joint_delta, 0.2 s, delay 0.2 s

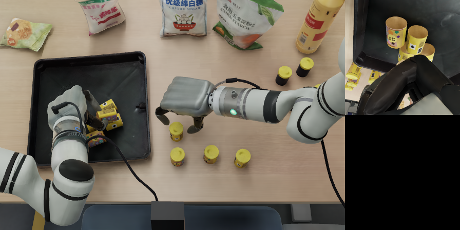R joints 73 -97 -17 -71 -83 49 0, 326 -1 57, -38 20 -90, 33 94 6, 44, tips -21 90 126, -35 126 145, -32 75 86, -48 77 74, -62 75 62. L joints -43 -107 -17 -109 9 100 30, 338 168 81, 18 -54 -82, 88 47 -11, 26, tips 2 95 119, 20 121 143, 21 76 82, 37 80 72, 54 79 61. Camera 6 -17 867, 39 3 -92, 2 -100 -3

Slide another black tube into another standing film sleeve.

R466549492483507516512508t500501499 L422536530480495440583498r500500500
